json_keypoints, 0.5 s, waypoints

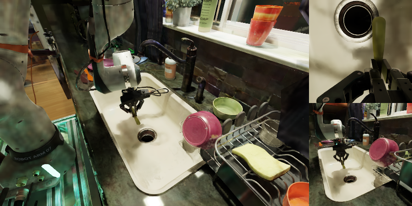R 365 162 -106, 5 -8 -100, -99 9 -6, 13. Camera 180 -415 452, 37 69 -62, 88 -48 0
{"arm": {"points": [358.7, 172.5, 13.9, 381.1, 160.9, -104.6, 348.3, 163.9, -106.5]}}

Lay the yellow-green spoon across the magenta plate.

{"arm": {"points": [329.5, 308.0, 171.1, 344.7, 302.6, 51.8, 327.5, 312.7, 50.8]}}
